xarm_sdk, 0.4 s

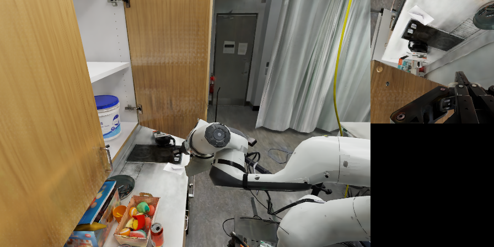R 482 -144 539, 44 -64 -63, 80 60 -5, 0. Camera 328 521 1000, 19 -88 -43, -98 -21 0
arm.set_servo_cartesian([482.2, -143.9, 539.0, -175.6, 50.8, 130.0])
arm.set_gripper_position(0)

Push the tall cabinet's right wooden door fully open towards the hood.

arm.set_servo_cartesian([483.3, -217.5, 557.1, -178.9, 58.3, 118.6])
